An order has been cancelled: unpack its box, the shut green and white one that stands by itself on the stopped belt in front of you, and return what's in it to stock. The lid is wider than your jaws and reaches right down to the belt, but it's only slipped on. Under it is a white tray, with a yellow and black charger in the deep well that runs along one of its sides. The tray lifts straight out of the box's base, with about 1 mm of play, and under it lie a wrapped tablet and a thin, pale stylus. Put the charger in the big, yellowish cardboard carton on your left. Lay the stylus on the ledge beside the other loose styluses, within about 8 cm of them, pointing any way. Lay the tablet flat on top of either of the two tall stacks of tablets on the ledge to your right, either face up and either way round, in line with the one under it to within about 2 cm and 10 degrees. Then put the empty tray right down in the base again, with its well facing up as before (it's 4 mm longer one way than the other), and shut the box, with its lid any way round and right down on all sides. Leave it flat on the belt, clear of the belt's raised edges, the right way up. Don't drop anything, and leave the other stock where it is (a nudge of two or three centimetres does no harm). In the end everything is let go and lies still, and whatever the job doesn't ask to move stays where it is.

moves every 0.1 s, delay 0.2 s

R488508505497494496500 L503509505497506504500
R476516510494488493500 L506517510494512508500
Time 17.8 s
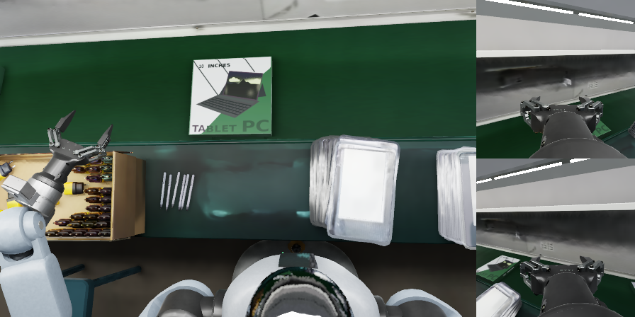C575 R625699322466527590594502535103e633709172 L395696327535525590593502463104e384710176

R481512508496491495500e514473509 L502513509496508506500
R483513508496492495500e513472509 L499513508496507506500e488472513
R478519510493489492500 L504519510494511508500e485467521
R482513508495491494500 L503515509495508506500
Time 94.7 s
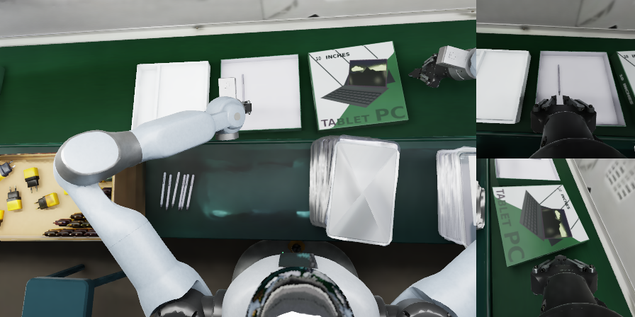C575 R600783380464588532525476594000e628683272 L470783364501590544600499501018e410662288

L500516534500498498500e504530509
L499514525500498498500
L499509518
L502508510500499499500
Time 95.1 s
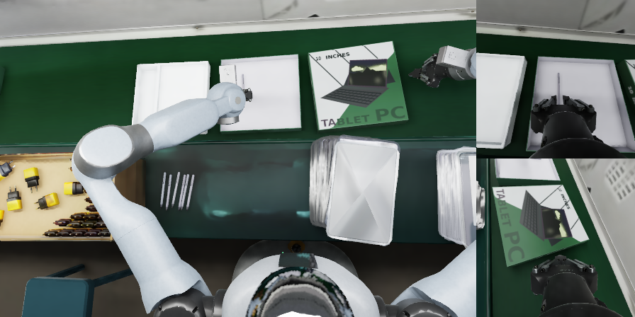C575 R600783380464588532525476594000e628683272 L470790376502590544600496503018e413671292

L502510506e500514502
L501511504e498516501
L500512502
L499512502
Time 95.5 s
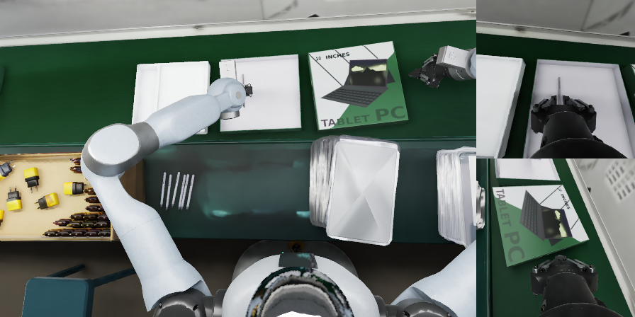C575 R600783380464588532525476594000e628683272 L470793380503590544600495504018e414675293

L501506502
L502502501
L501503500500500500482
L501503499500500500482
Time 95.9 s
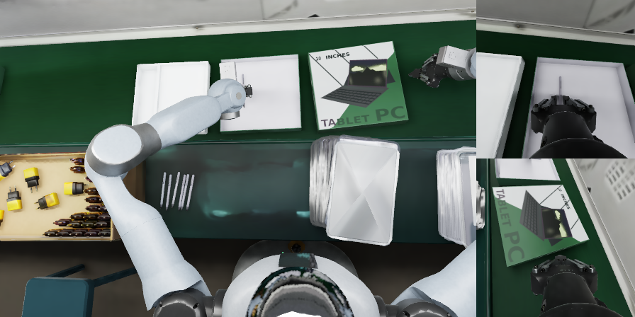C575 R600783380464588532525476594000e628683272 L469796381502590544600495504018e414678294

L502502498500501500490
L502501499500501500494
L502501498500500499494
L502501499500500499494
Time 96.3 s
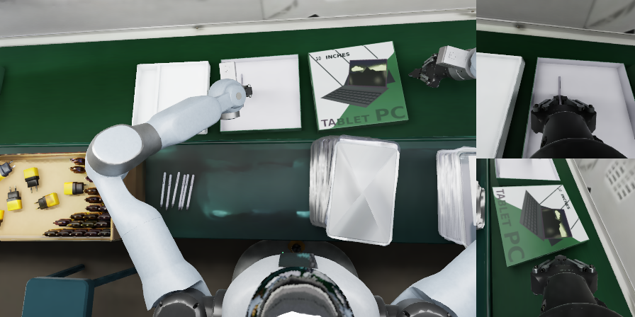C575 R600783380464588532525476594000e628683272 L469796381502590544600495504007e414678294

L501501498
hold
L500485498
L500470497
L497459498
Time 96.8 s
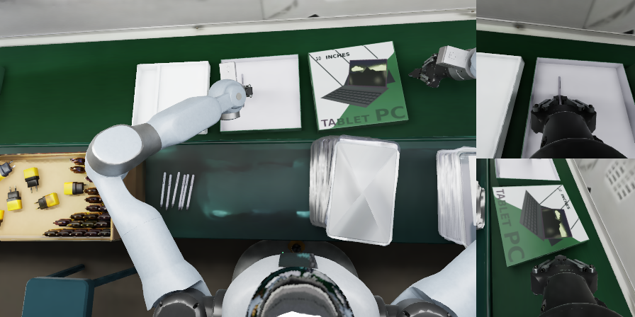C575 R600783380464588532525476594000e628683272 L470796380503590544600495504007e414678293

L497459494e480487486
L490472483501502500494e472493481
L486483475502503500494
L484490473
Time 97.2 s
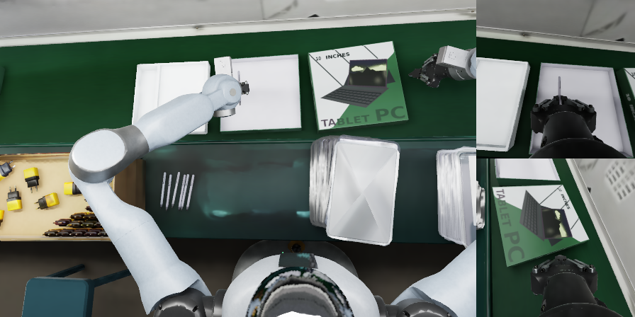C575 R600783380464588532525476594000e628683272 L468784378502590544600495505007e409673290

L486492473501503500494
L483493472502503500494
L481495469502503500494
L483496469502503500494
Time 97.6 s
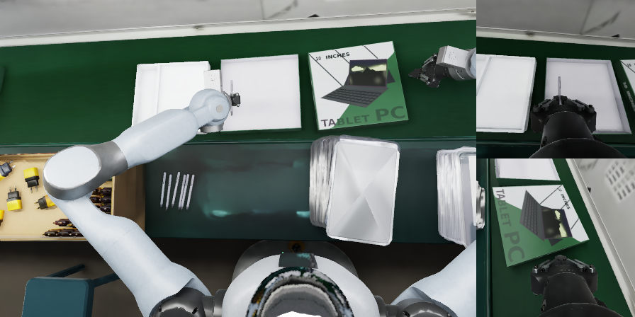C575 R600783380464588532525476594000e628683272 L462779366504589545600495500007e397670280

L483495469502503500494
L483495469502503500494
L484497469501503500494
L485499468501503499494
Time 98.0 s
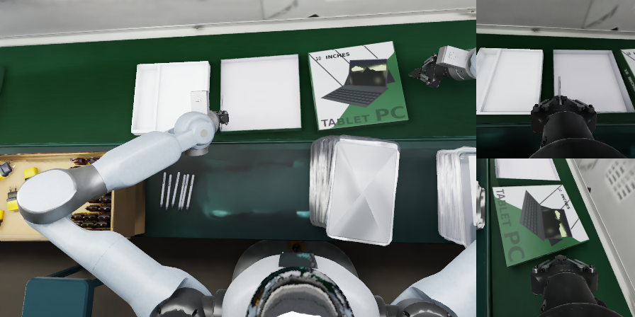C575 R600783380464588532525476594000e628683272 L454778353505588547600496496007e387670267

L485499469502503499494
L486501468502503500494
L488503467502503500494
L488504467
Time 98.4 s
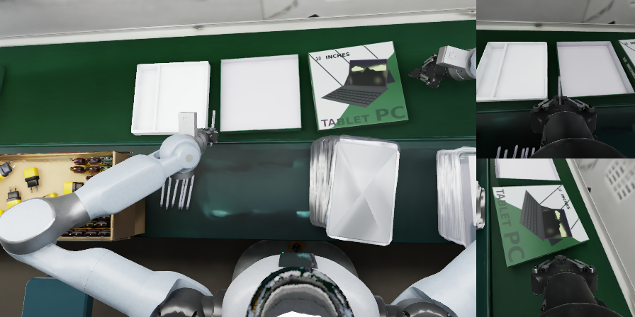C575 R600783380464588532525476594000e628683272 L447779340508587549600496492007e378673253

L488505467501502500494
L489505468502503500494
L489507467502503499494
L489507468
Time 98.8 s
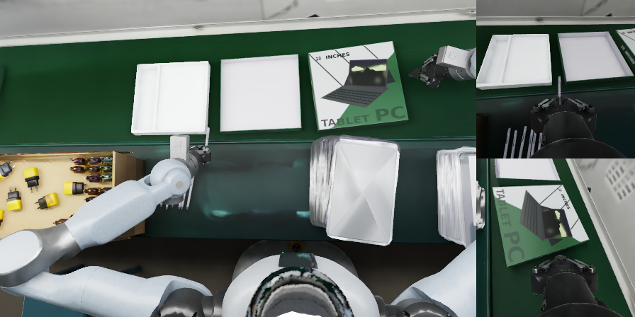C575 R600783380464588532525476594000e628683272 L442781326509586550599497488007e372678236

L489507468501502500494
L490507470501503500494
L494505480
L494503485
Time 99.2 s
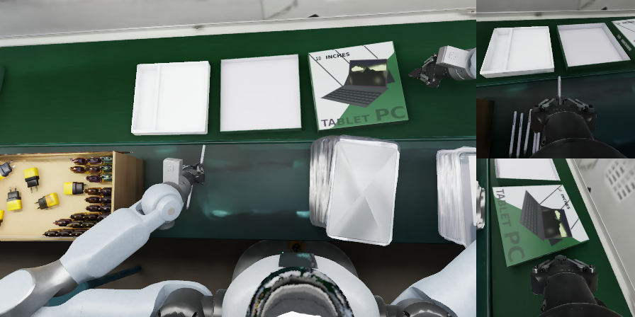C575 R600783380464588532525476594000e628683272 L438784313511585551599497484007e369685217

L494502487502501500494
L493503486
L495503489e502497483
L496501493501501500494e501494490
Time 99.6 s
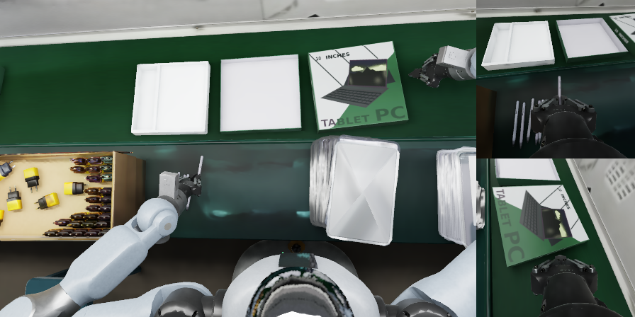C575 R600783380464588532525476594000e628683272 L436787306512585552598497482007e371689204

L496501494
L495501494
L496500495
L496500496
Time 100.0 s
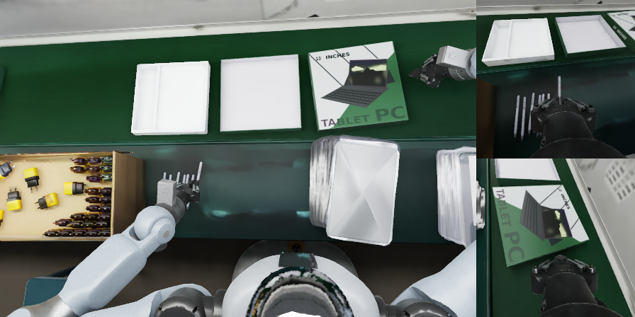C575 R600783380464588532525476594000e628683272 L435788302513585552598496481007e372688198

L496500497
L497499499e500494498
L498499501e499494501
L499499502
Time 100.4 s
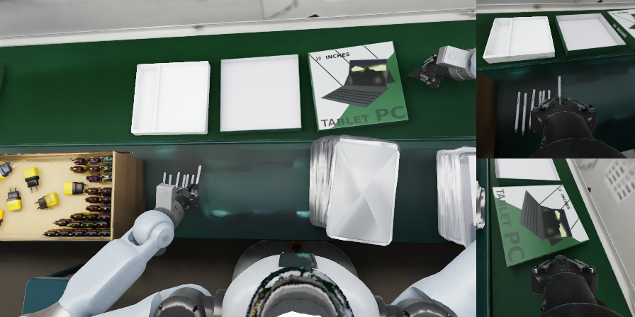C575 R600783380464588532525476594000e628683272 L434788299513585552598496481007e372689195

L499498502
L499498503
L499498503
L499499502
L499499502
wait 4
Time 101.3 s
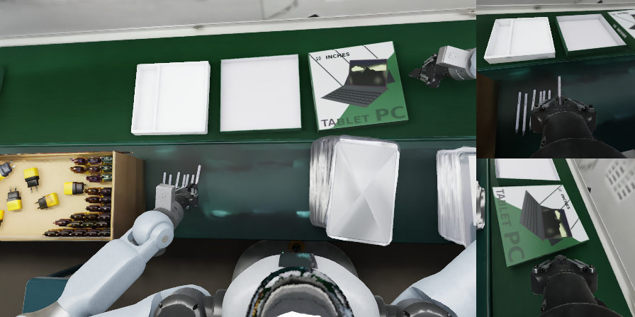C575 R600783380464588532525476594000e628683272 L434788299513584552598497481007e372687195

L499509496
L499516492501501500494
L499520488
L499517490
L500511494
L500509495
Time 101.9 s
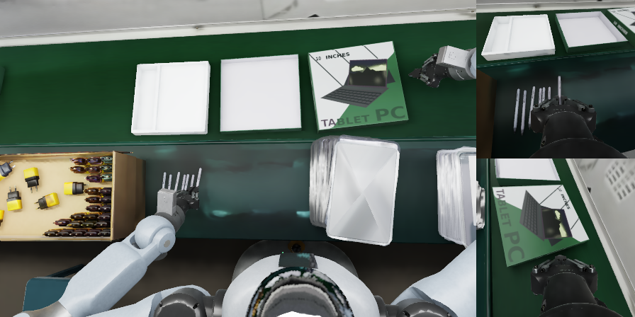C575 R600783380464588532525476594000e628683272 L433792298513584553598497480007e372686196

L499509497
L499509496
L499509497
L500509497
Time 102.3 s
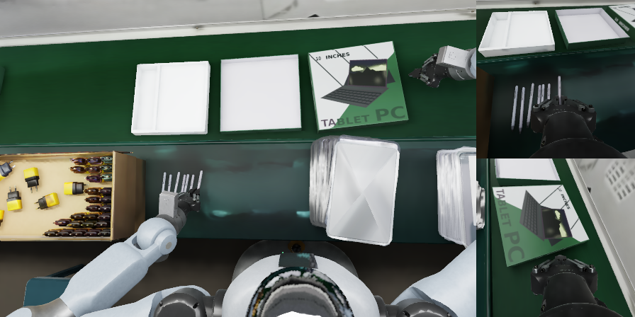C575 R600783380464588532525476594000e628683272 L433796297513584553598497480007e371686198

L499509497
L499507497
L499504498
L500502498
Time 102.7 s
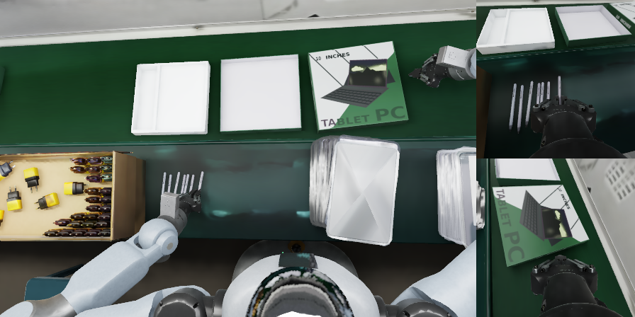C575 R600783380464588532525476594000e628683272 L434799296514584553598497480007e371686201

L500501498499500500514
L500501498499500500514
L500501499500500500511
hold
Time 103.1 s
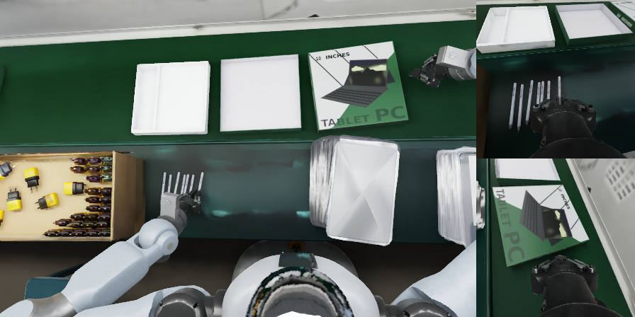C575 R600783380464588532525476594000e628683272 L433799296513584553598497480013e371686202

hold
hold
hold
hold
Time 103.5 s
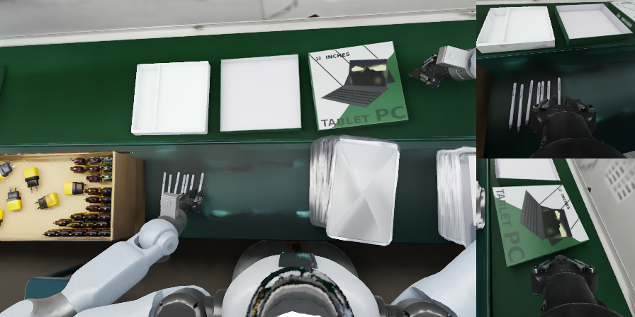C575 R600783380464588532525476594000e628683272 L433799296513584553598497480019e371686201

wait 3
L500481505
L500463511
L499461526501499500515
L496472532500499500515
L492480533500498501511
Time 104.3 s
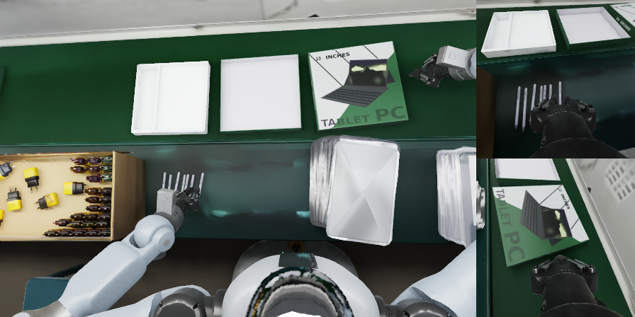C575 R600783380464588532525476594000e628683272 L432792298513585551598497481021e372687197

L489485534499497501500
L489489535
L486489539499498501500
L490493525e498494523
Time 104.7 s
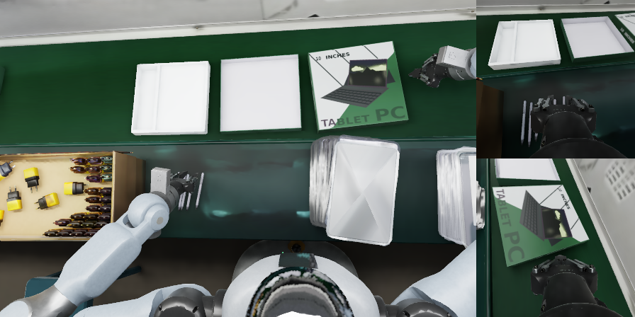C575 R600783380464588532525476594000e628683272 L430785310511586549598497483034e370687204

L490492527500498502500
L489495527498497501500
L486491536499497501500
L488492526
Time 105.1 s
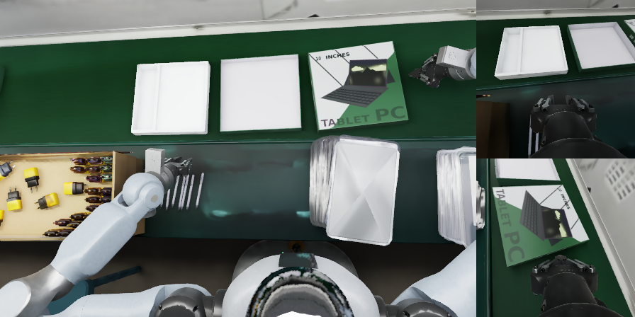C575 R600783380464588532525476594000e628683272 L426783321509588547599497486034e369685215

L488494525499498501500
L486495528498498500500
L482492537499497501500
L486495524
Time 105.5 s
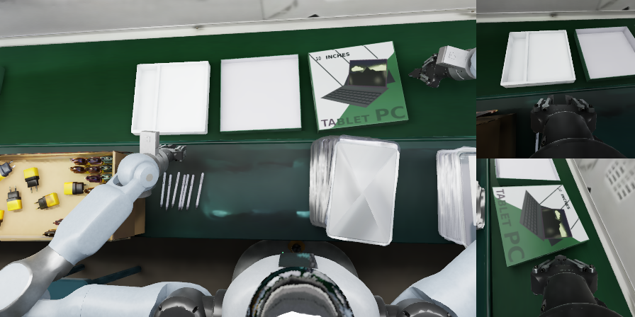C575 R600783380464588532525476594000e628683272 L421781331507589545599498488034e370684224

L486496524499498501500
L482498527498498500500
L478496535499497501500
L483497523
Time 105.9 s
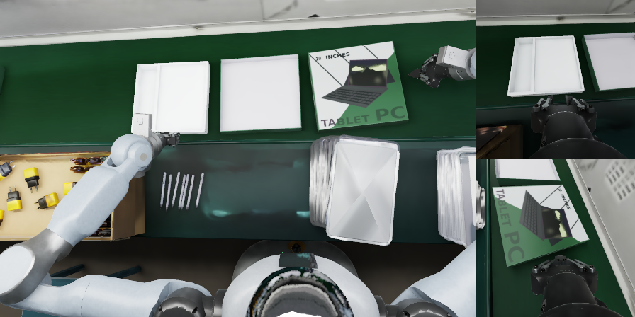C575 R600783380464588532525476594000e628683272 L415780341505590543600499491034e371682232

L484498522499498500500e506487519
L481499526498498500500e509484524
L475496532499497501500
L481498521499497501500
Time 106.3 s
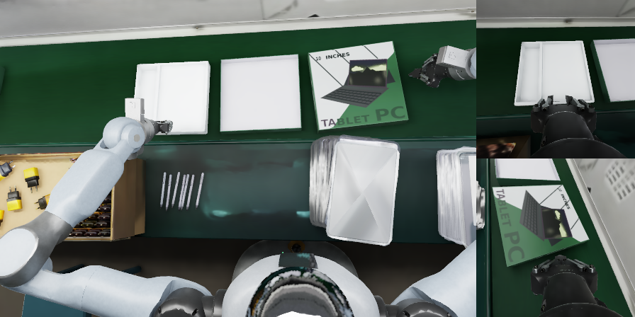C575 R600783380464588532525476594000e628683272 L408780350504591541600499493034e373679241

L484500516499497501500
L488500516
L488499516499499500500e510485517
L489499512e510483516
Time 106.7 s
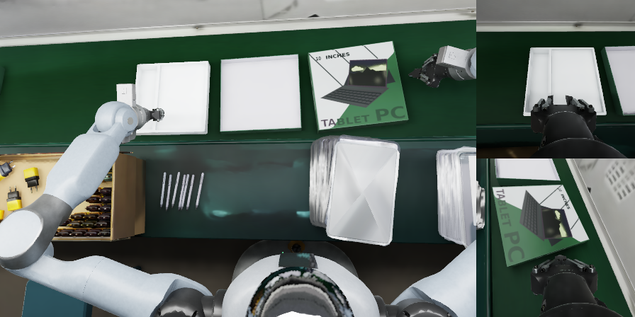C575 R600783380464588532525476594000e628683272 L402780359502592540600500496034e376674249

L490497512500498501500
L492498509
L494499508
L495500506e510485512
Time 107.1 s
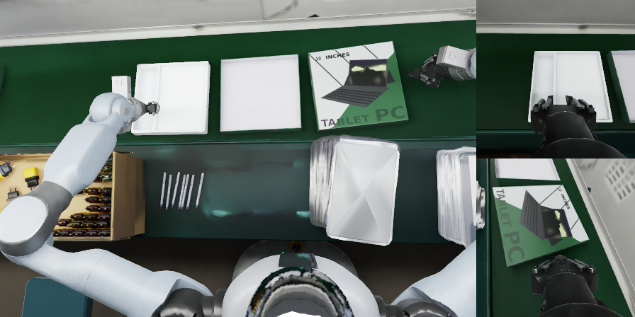C575 R600783380464588532525476594000e628683272 L398780363501592538600500497034e379670254

L495500506e512481514
L494497508499499501500
L495498506
L499499503
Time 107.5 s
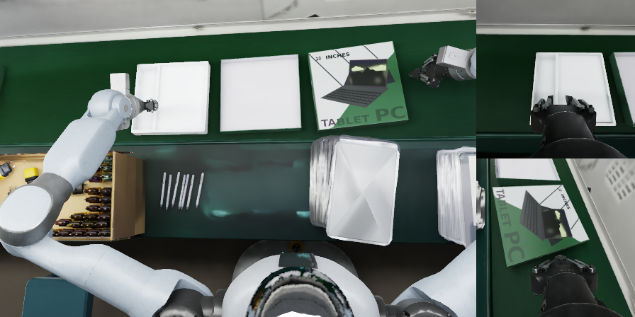C575 R600783380464588532525476594000e628683272 L396780365501593538600500498034e382665258

Le503494502
Le503494502
L500498501
L501498501
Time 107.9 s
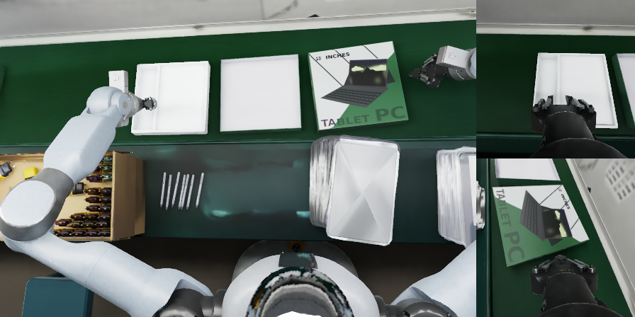C575 R600783380464588532525476594000e628683272 L395780366500593537600501499034e383664260

hold
hold
hold
hold
hold
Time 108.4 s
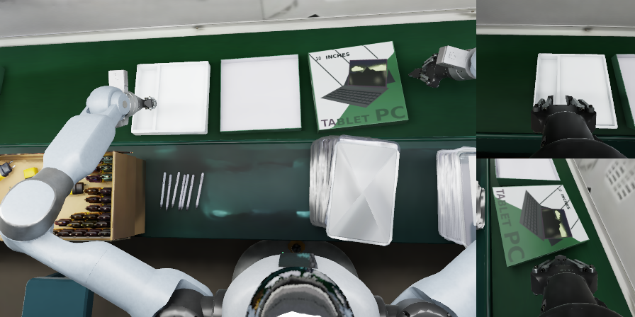C575 R600783380464588532525476594000e628683272 L395780366500593537600500499034e383664260

hold
L501509512
L501519523
L498520523
L495516515e518499522
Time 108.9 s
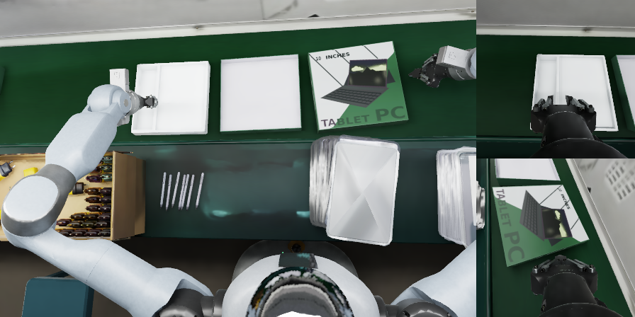C575 R600783380464588532525476594000e628683272 L396781368501593537600500499034e385664262

L496513509e516496518
L496514504
L496515502
L497511500
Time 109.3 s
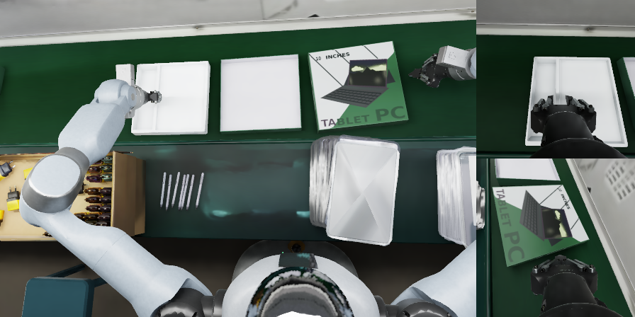C575 R600783380464588532525476594000e628683272 L396788375501593538600500498034e392665273

L498504501e504499504
L499501501500500500466e504497503
L499500500500500500466
L496501499500500501477
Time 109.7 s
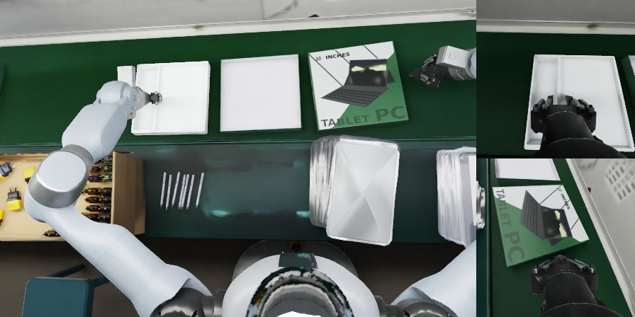C575 R600783380464588532525476594000e628683272 L396791375501593537600500499029e393666275

L498500500500500500490
L498500500500500500489
L498500500500500500489
hold
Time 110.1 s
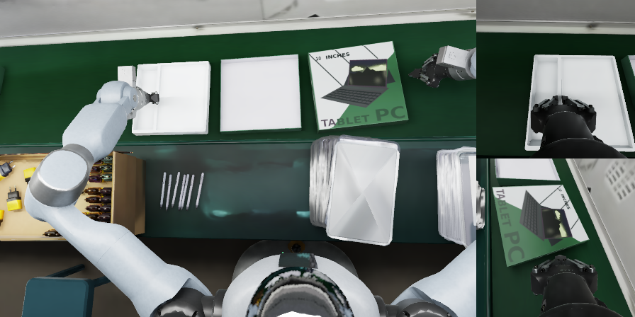C575 R600783380464588532525476594000e628683272 L395791375501593538600500498012e394666275

hold
L501486499
L502472499
L508464502
L512466501e506474495
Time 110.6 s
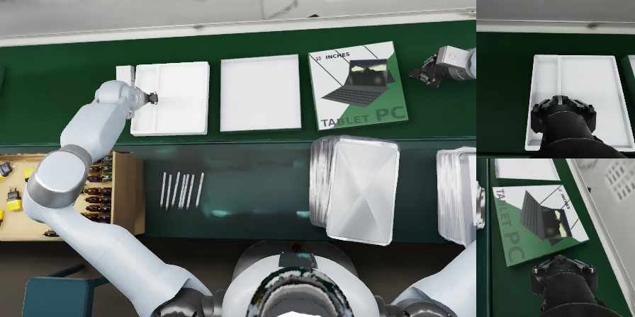C575 R600783380464588532525476594000e628683272 L395788375500593537600500499012e393664274

L524480498e511476501
L534491497
L535499495
L535500495
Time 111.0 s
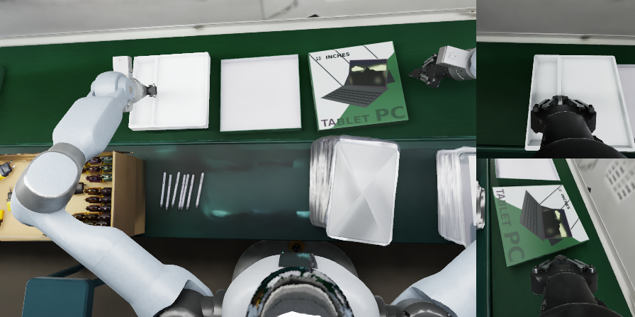C575 R600783380464588532525476594000e628683272 L398778375500593538600500499012e395656272

L538499497501500500490e517487510
L540500496e520487511
L537501495
L536502495499499500490
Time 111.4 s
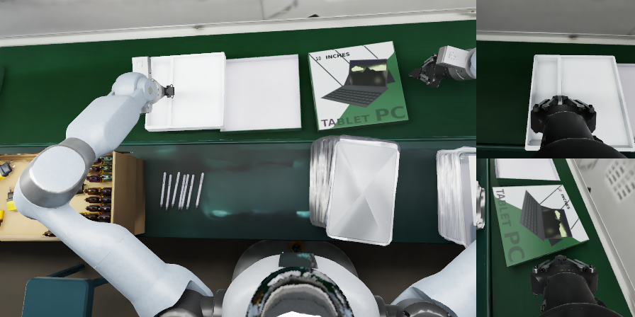C575 R600783380464588532525476594000e628683272 L414778374500592538600500500012e399652275

L539501496
L539502496
L537503495
L536502495
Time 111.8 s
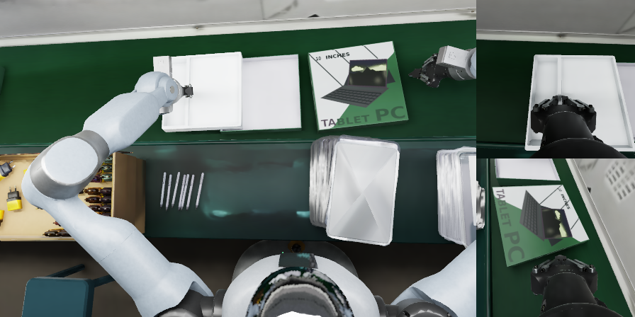C575 R600783380464588532525476594000e628683272 L428778373499593538600500501012e405650279

L524501497
L518501497e498507502
L517501497e496509502
L520501497
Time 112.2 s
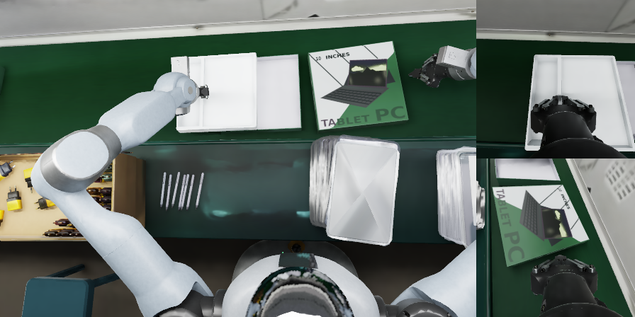C575 R600783380464588532525476594000e628683272 L439779373499593537600500500012e409650282

L516501498
L514500499
L512500498e496508501
L511500498e494510500
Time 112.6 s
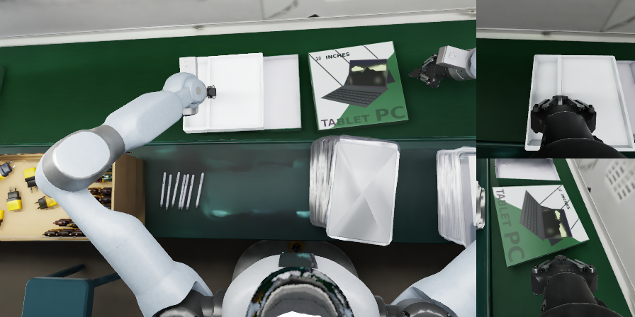C575 R600783380464588532525476594000e628683272 L444779372500593537600500501012e409652283

L510501498
L510500498
L509500499500499500490
L507500499e497506500
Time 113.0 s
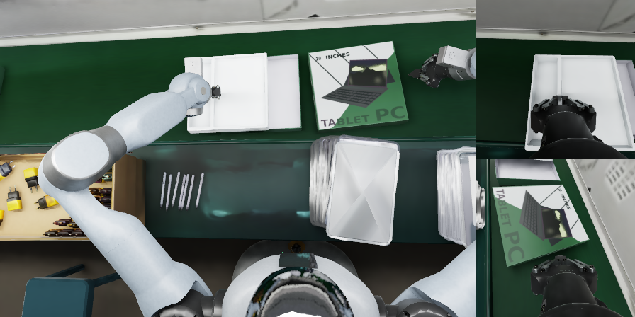C575 R600783380464588532525476594000e628683272 L447779372500593537600500501012e408654283

L504500499e495506499
L502500499
hold
hold
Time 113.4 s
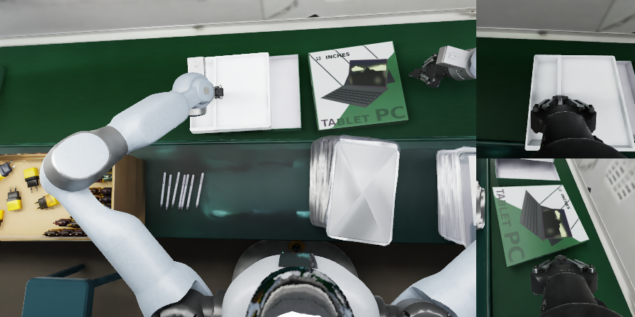C575 R600783380464588532525476594000e628683272 L449779372499593537600500502012e407655284

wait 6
L515498500499500502490
L529496499498500503490
L540494500497501503490e522506515
L534494501497500504490e519511514
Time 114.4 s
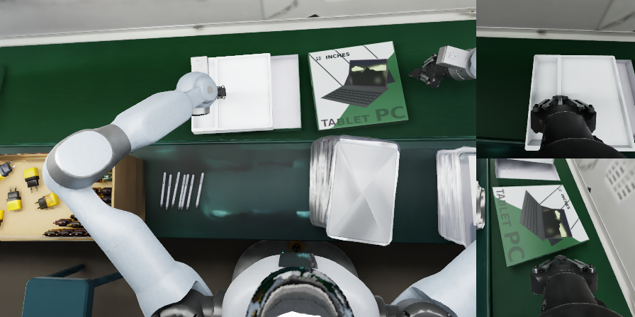C575 R600783380464588532525476594000e628683272 L453779371497593536600502502012e410655285

L534496502497499503490
L533495502497500503490
L519503503e508517509
L506510504e495525505
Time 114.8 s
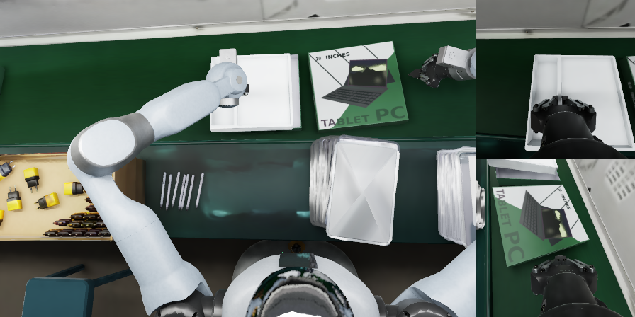C575 R600783380464588532525476594000e628683272 L468777371493595531600507501012e419658292

L500514503
L503508506
L505502508e499515503
L505502507e496518503
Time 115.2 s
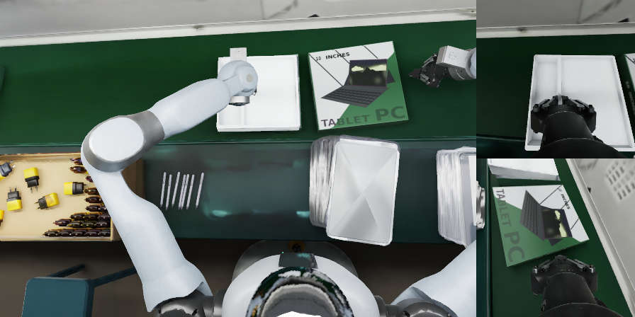C575 R600783380464588532525476594000e628683272 L472780372492595530600509501012e421664295

L504503506
L505502507
L503504505501499498490
L501506502502499497490e488516497
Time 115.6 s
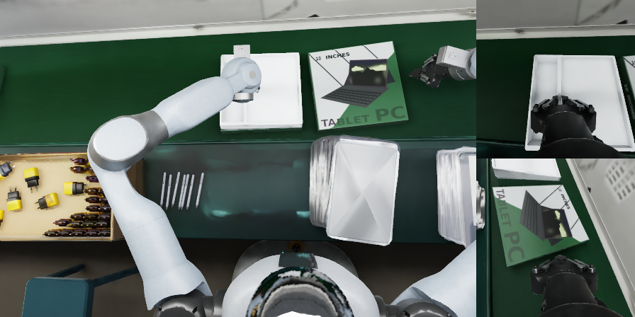C575 R600783380464588532525476594000e628683272 L474781375492595530600509501012e420669296

L497508500503500497490e483518496
L499510498503500497490
L500506498
L500505498501500498490
